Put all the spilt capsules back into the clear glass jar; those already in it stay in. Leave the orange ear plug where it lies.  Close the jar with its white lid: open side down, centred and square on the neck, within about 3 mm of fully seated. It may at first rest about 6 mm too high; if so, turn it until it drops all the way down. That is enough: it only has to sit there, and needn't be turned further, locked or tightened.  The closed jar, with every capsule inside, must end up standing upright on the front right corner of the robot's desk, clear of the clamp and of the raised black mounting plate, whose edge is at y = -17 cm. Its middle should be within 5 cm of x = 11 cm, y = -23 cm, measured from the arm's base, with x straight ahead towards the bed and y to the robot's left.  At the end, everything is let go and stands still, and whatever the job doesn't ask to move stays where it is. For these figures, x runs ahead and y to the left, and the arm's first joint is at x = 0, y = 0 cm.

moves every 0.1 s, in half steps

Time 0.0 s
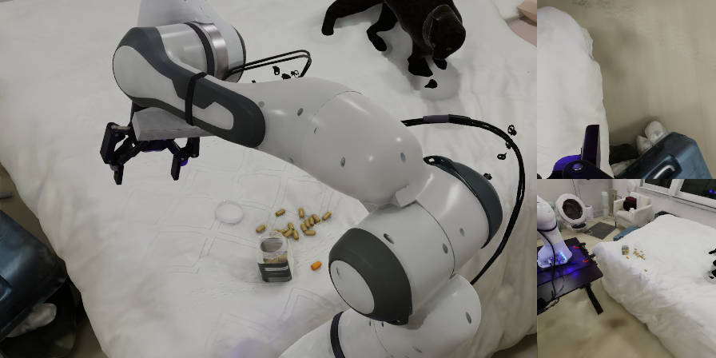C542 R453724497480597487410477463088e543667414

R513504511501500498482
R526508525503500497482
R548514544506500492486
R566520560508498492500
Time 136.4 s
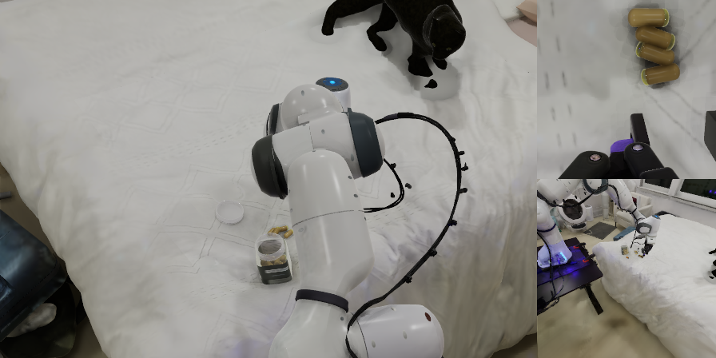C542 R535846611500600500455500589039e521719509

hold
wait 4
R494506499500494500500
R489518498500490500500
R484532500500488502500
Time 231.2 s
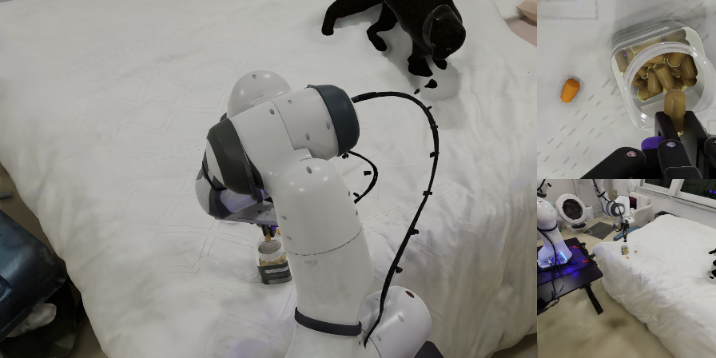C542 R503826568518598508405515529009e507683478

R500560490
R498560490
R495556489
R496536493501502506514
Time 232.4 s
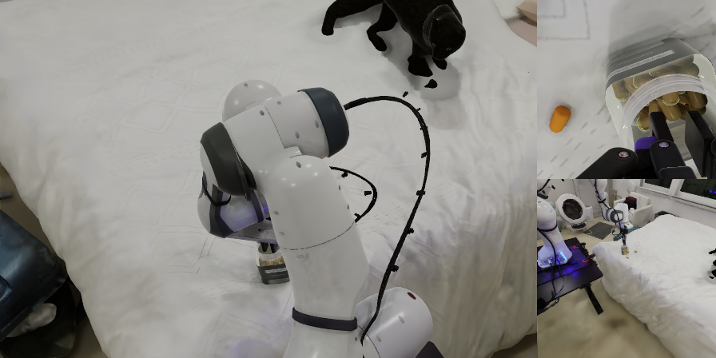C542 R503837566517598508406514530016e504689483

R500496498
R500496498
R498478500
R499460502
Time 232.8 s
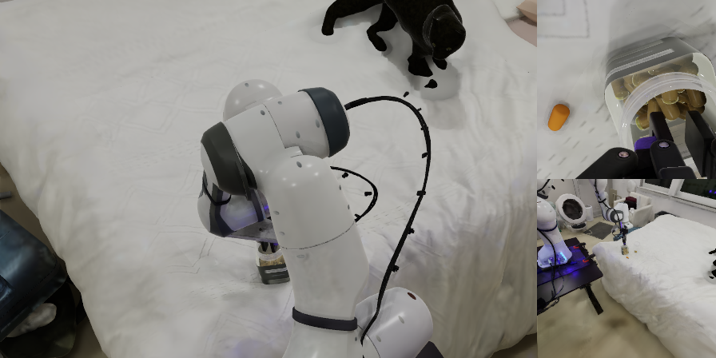C542 R503837567517598508405514529016e504689483

R498426507
R499400506
R509412531496508501521
R517434554494514501521
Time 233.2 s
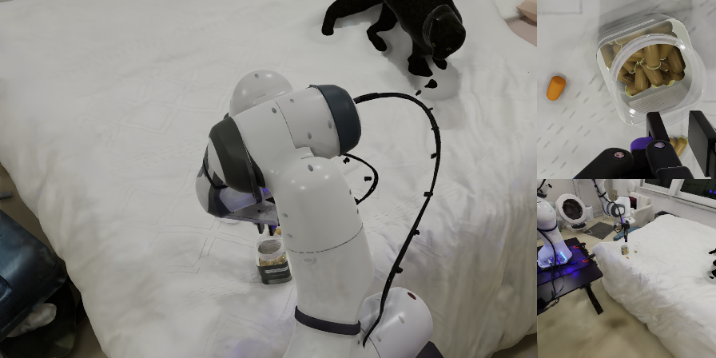C542 R502825571514599510405510531024e508684480

R520466557494514501517
R522504567493516504507
R520532573491518506500
R516552583489522507500
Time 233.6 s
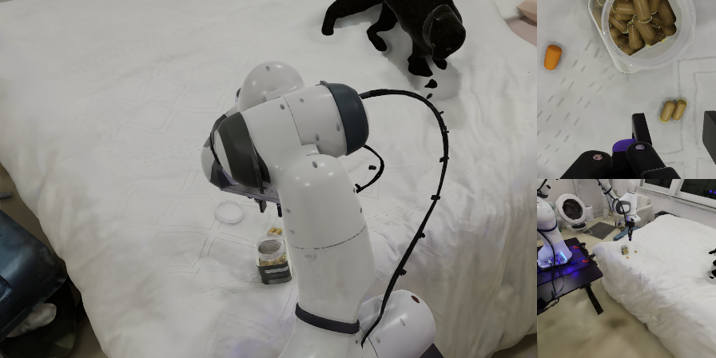C542 R505821580510599508408506539037e510686483

R514572585489522507500
R512584585492522508500
R508588578492522508500
R506572558491516504500
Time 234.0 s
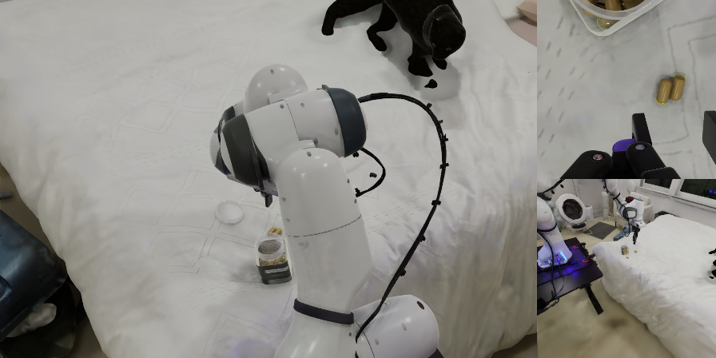C542 R507830591505600505413502549037e511695493

R501568547491514504500
R497560540493512504500
R498556533493512504500
R501552529492510502500
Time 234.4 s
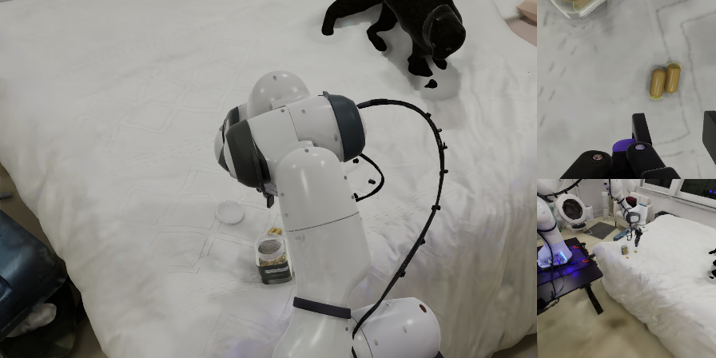C542 R508837597502600503416500554037e512703499

R502548524494510501500
R498540519494508499500
R497536515494508499500
R496534511494508499500
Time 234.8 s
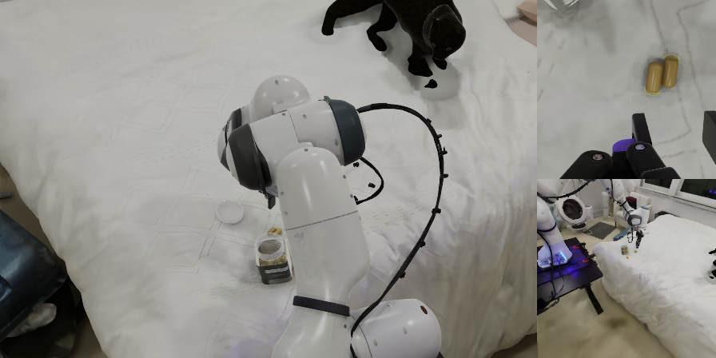C542 R508840599500600502417499556037e512707502

R498534511494508499500
R500534510494508499500
R500534510494508499500
R499528506494508499500
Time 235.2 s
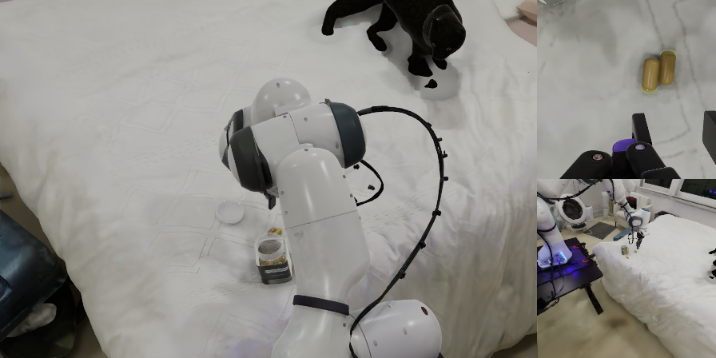C542 R509843601499600502418498557037e513709503

R499524502494506499500
R496520499493506498500
R495518497495504497500
R495518497495504497500
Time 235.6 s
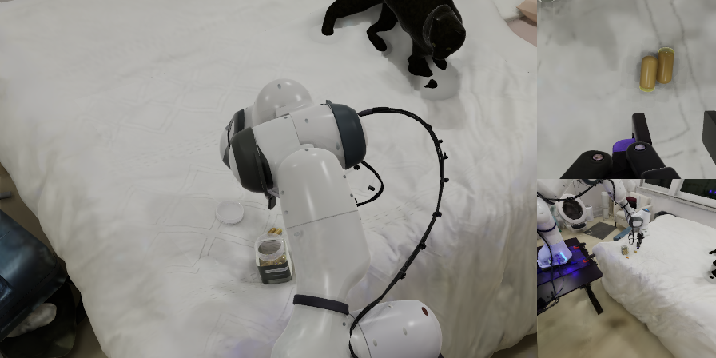C542 R509843602498600502418498558037e513711504

R497518497495504497500
R500516498495504497500
R500510500
R500506500
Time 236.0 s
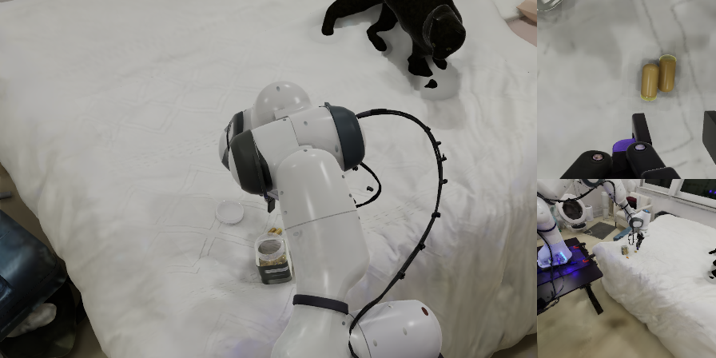C542 R508845602499600500419499559037e513712505

hold
R504498499
R504496499
R506496499
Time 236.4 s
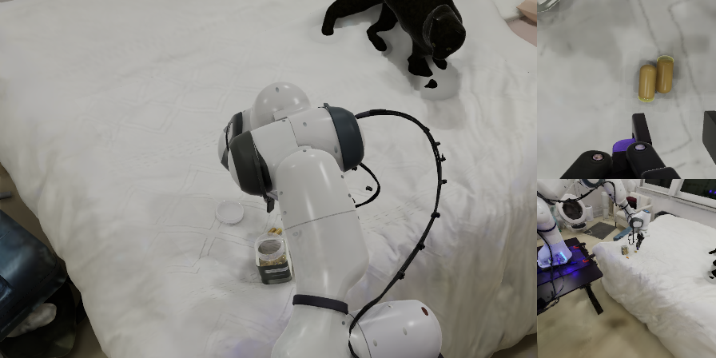C542 R508846602499600499420499559037e513713505

R506496499
R503498497
R503498497
hold
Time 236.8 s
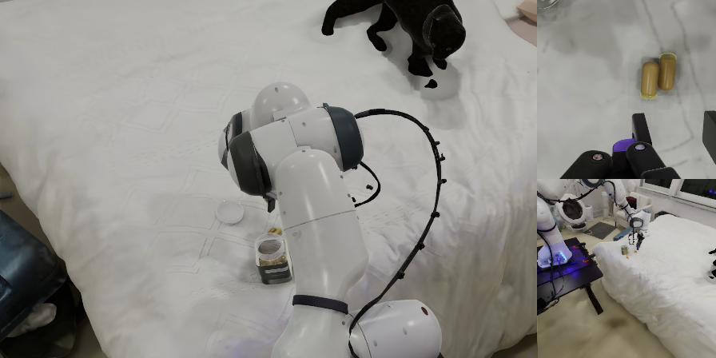C542 R508846602500600500419500559037e512713505

hold
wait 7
R494508491500504500500
R490520486500506500500
R484534483500508500500
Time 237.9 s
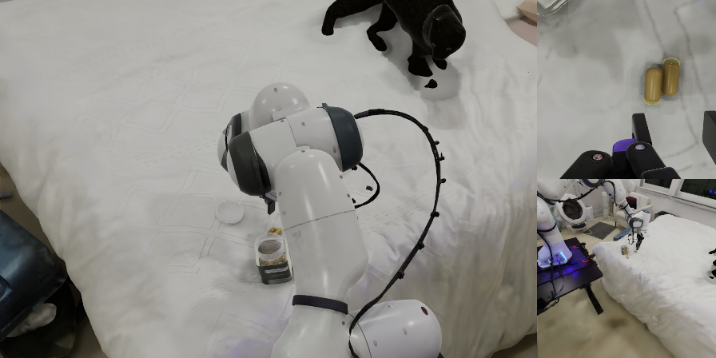C542 R508847600500600498420501560037e512713505

R482540486502508500500
R486538493504506501500
R488538501504504501500
R491536504505502503500
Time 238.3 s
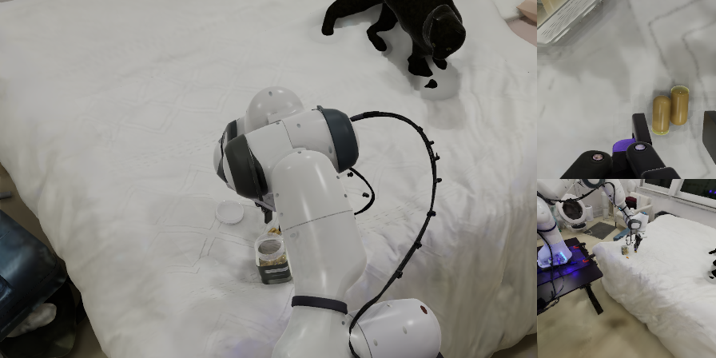C542 R506851597501600497422503562037e511714505

R492530508507502502500
R493522512507502502500
R491516513507502502500
R491512513505502505500
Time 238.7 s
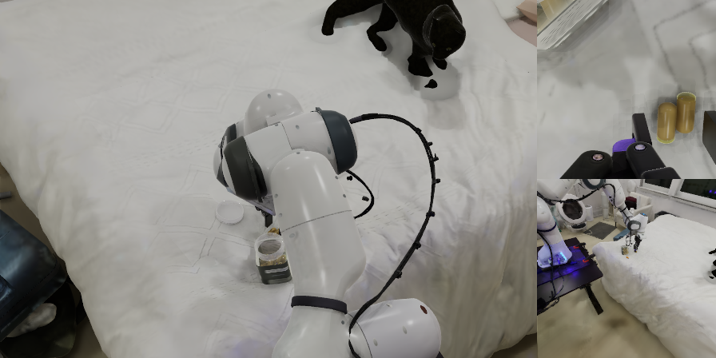C542 R506853597502600497422503562037e510715505

R491510513505502505500
R491510513505502505500
R490510511505502503500
R494508508
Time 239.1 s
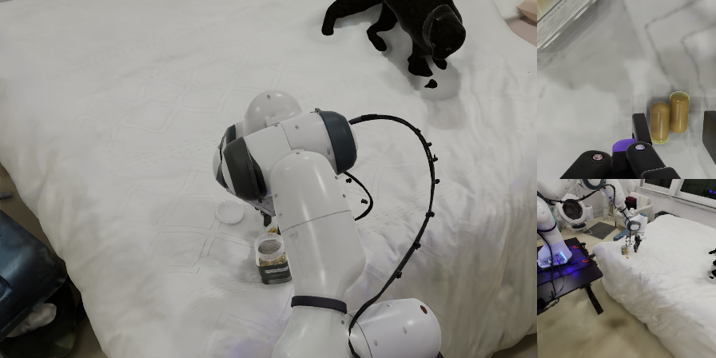C542 R506853598501600499422501563037e510716505

R495506505
R499508502
R500512500
R500512500
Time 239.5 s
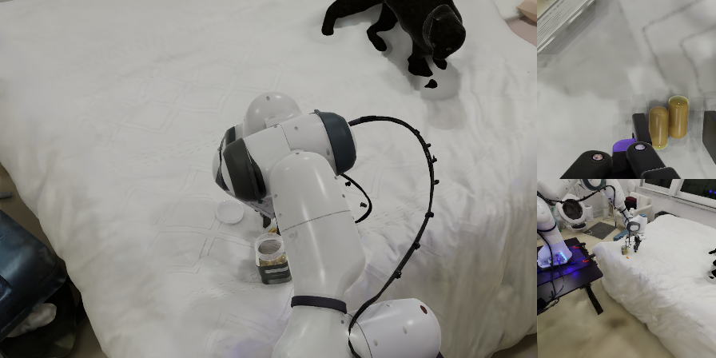C542 R505855598500600500423501564037e510717506

R500514500
R500516498
R500512500
R500508500
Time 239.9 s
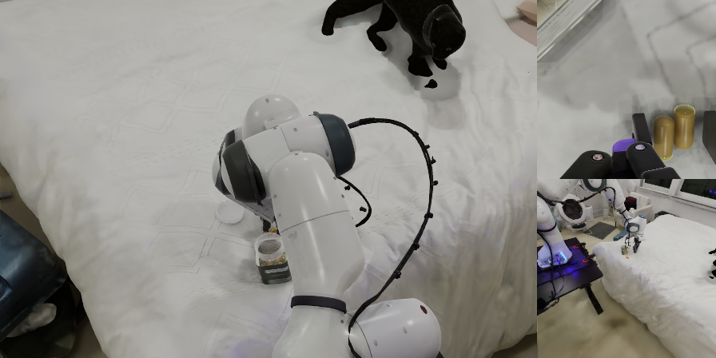C542 R505857597500600500423501564037e510718506

R500506502
R500506502
R500506502
R500506502
R500506502
R500506502
R500506502
R500506502
R500506502
R500504502500498502463
R500504502500498502463
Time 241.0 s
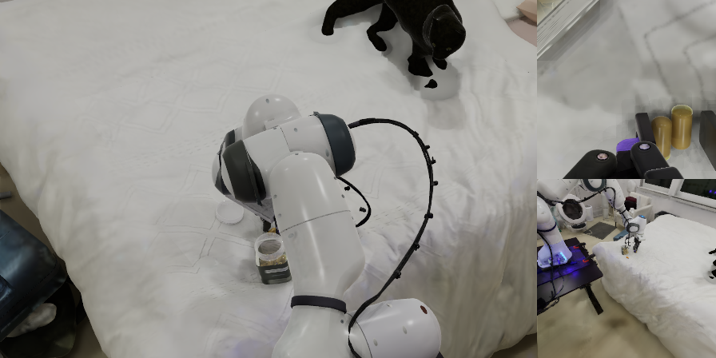C542 R505857597500600500423500564028e510718506

R504506499500498500467
R508506498498498500477
R508504498498498499481
R508504498498498499481
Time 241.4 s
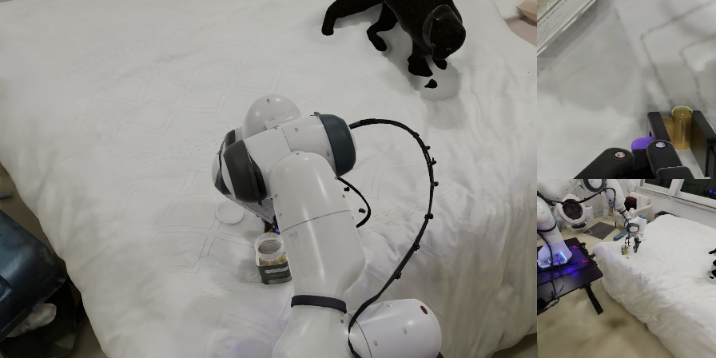C542 R504857598499600500423499563019e510717506

R508504498498498499481
R508504498
R508504498
R508504498
R508504498
R507486502
R506470507
R506430507499494496490
R505394505501488494490
R506356490500480490490
R506330472499474486490
